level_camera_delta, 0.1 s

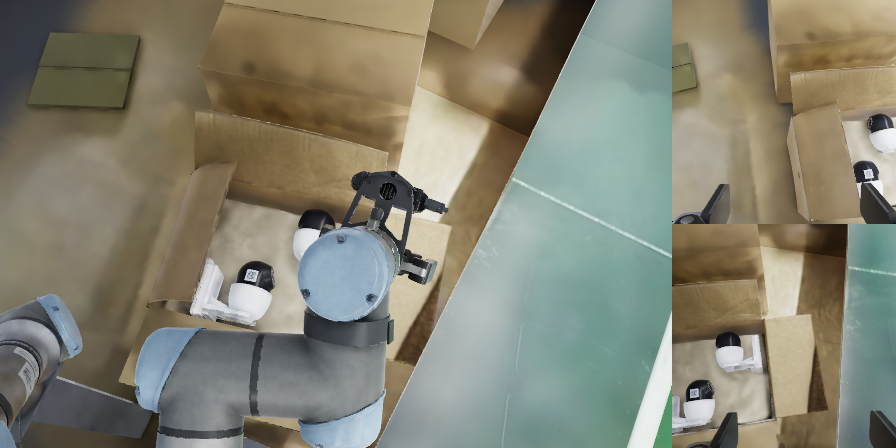R 64 718 281, 19 89 42, 93 -3 -36, 88. L -570 713 525, 19 88 44, 94 -3 -34, 88. Camera 1126, 0 91 41, 100 0 0

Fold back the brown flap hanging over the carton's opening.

L508513500500495500500
